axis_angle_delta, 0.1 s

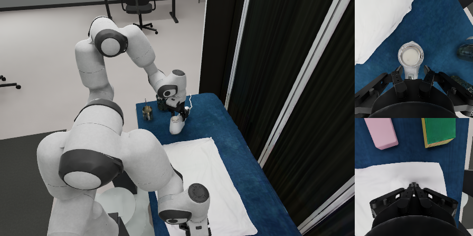R 392 -276 22, 0 -2 -100, -100 -2 0, 1. L 398 366 73, 0 -1 -100, -80 60 0, 63. Camera 291 -581 999, 8 71 -70, 99 -10 0

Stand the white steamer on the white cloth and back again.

right position: 0.0 -0.1 -1.2; rotation: -0.23 0.55 -0.80 0.6; gripper: 0.0
left position: 0.6 -0.2 -0.4; rotation: 0.28 -0.12 -0.95 0.5; gripper: 2.2
